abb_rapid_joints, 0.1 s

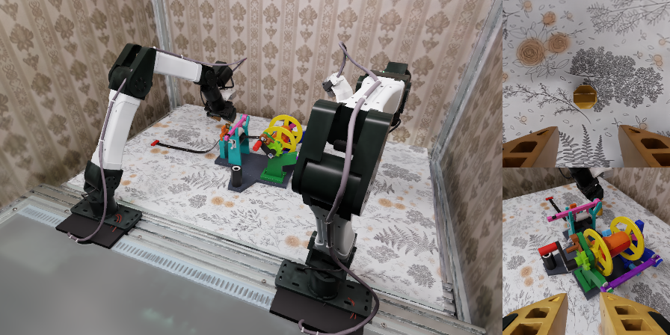R joints -10 65 61 -54 -59 -53, 266 -204 271, 42 79 -45, 88 -47 0, 22. L joints -16 123 99 -36 -6 -11, 518 188 89, 50 -2 -87, -4 -100 0, 44. Camera -405 -304 598, 76 31 -58, 38 -92 0
T_ROB_R: MoveAbsJ [-9.7,64.9,61.4,-53.6,-58.8,-53.2], vmax, fine, tool0;
T_ROB_R: g_MoveTo 22.5;
T_ROB_L: MoveAbsJ [-15.8,123.1,99.2,-36.4,-6.0,-10.6], vmax, fine, tool0;
T_ROB_L: g_MoveTo 44.1;

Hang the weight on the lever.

T_ROB_R: g_MoveTo 23.0;
T_ROB_L: MoveAbsJ [-15.7,123.5,98.6,-34.6,-6.1,-10.4], vmax, fine, tool0;
T_ROB_L: g_MoveTo 44.4;
